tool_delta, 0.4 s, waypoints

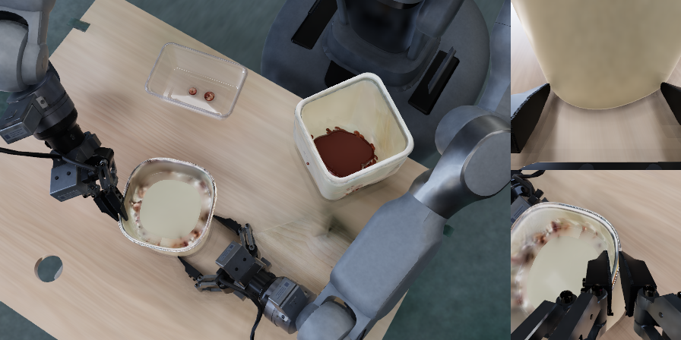R -210 968 241, 41 70 -58, -91 37 -20, 10. L -102 1093 234, -74 31 60, 63 0 78, 94. Camera 1103, 0 95 31, 100 0 0

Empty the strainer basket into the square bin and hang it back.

R498502503500500500490 L500500500500500500499
